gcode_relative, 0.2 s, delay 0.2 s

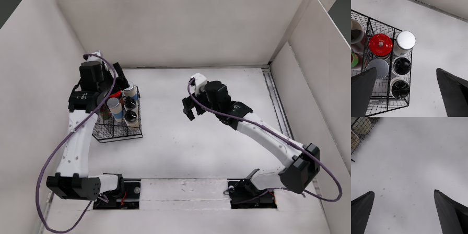R 313 -36 242, 63 56 -53, 66 -75 -1, 91. L 364 284 320, 85 1 -52, 18 -95 26, 92. Camera -147 33 940, 49 0 -87, -1 -100 -1

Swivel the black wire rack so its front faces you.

T1 G91 G1 X-4.2 Y-17.9 Z-3.8 A0.1 B0.1 C-1.7 S91.4
T2 G91 G1 X1.4 Y19.3 Z-6.6 A1.6 B1.3 C-0.1 S91.8
